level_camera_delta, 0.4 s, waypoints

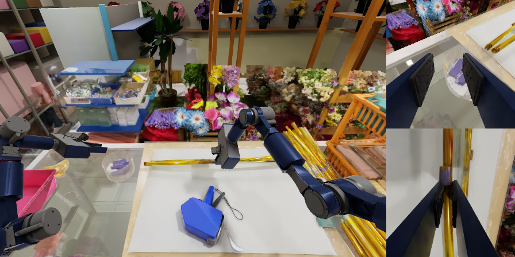R 101 587 572, -18 94 31, -2 -31 95, 10. L -409 528 598, 49 65 59, 81 -8 -58, 36. Base. Camera 659, -1 58 81, 100 2 0

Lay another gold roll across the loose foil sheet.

R500513499499499502490 L500500500500500500501 B500500500
